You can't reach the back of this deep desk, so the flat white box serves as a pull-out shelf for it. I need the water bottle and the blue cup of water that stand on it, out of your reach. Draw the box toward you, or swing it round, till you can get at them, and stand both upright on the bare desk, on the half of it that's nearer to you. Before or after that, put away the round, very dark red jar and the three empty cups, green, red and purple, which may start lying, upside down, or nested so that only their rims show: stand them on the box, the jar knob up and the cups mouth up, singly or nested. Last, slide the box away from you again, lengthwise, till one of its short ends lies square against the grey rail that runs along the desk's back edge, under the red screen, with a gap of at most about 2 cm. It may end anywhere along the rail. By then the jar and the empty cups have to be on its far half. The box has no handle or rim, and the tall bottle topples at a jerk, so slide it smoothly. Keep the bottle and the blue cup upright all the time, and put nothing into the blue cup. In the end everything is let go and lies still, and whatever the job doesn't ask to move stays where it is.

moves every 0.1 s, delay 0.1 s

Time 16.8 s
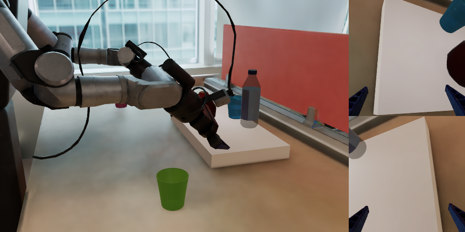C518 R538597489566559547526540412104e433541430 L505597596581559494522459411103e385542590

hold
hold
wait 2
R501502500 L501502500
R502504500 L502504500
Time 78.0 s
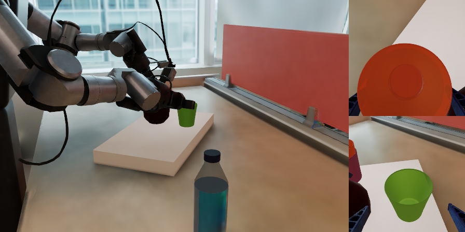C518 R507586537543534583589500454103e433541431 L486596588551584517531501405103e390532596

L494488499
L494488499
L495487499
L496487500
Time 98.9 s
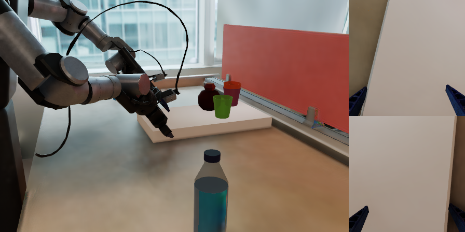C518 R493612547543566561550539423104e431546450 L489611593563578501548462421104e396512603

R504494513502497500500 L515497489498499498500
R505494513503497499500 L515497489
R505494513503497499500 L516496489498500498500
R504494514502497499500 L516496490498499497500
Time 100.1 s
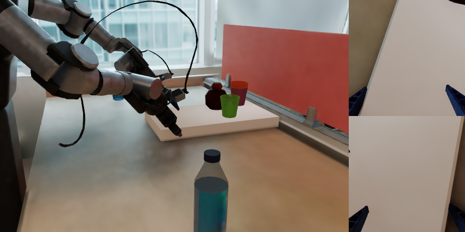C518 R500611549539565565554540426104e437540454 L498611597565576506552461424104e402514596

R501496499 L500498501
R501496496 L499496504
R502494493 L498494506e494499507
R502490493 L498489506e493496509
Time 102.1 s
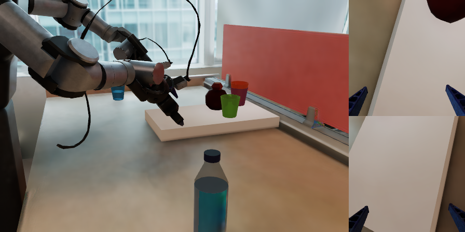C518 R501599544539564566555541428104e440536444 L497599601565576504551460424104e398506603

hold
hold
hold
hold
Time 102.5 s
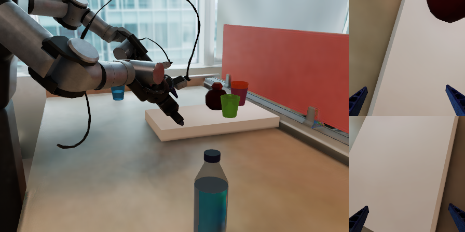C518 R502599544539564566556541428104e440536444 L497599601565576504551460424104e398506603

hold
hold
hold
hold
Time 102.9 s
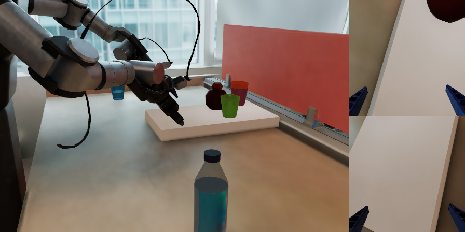C518 R502599544539564566556541428104e440536444 L497599601565576504551460424104e398506603

done
